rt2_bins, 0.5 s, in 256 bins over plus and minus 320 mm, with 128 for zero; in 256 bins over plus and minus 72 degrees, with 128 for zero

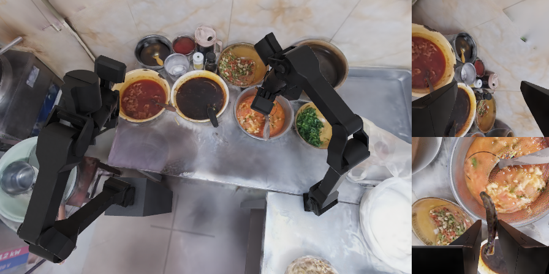R 354 -141 188, 23 0 -97, -89 40 -20, 14. L 280 292 344, 85 -3 -52, 48 -34 81, 69. Camera -31 53 883, 29 0 -96, 3 -100 1

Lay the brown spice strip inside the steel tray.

0 162 54 128 132 121 80 231 128 128 128 128 128 128 47
